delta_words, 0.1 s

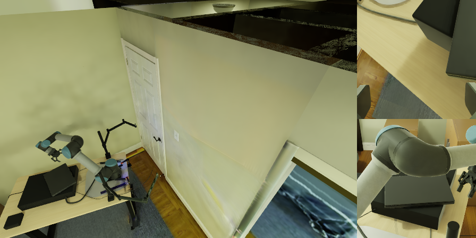R -1358 1618 1277, 63 77 -5, -47 33 -82, 85. Camera 1686, 0 63 78, 100 0 0

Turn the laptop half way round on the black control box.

R right 3 down 3 away 3 cw 2 tipright 1 open 1
